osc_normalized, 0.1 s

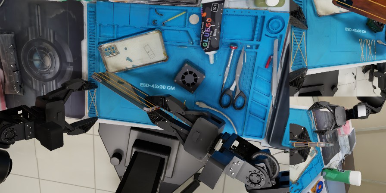R 316 -23 126, 19 92 -34, 98 -21 -2, 8. L 237 129 9, 6 -58 -82, -99 -10 0, 86. Camera 537 -91 702, -34 13 -93, 16 -97 -19

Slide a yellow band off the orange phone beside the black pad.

[0.000, 0.000, 0.002, 0.000, 0.000, 0.000, 1.00, 0.000, 0.000, 0.000, 0.000, 0.000, 0.000, -0.84]
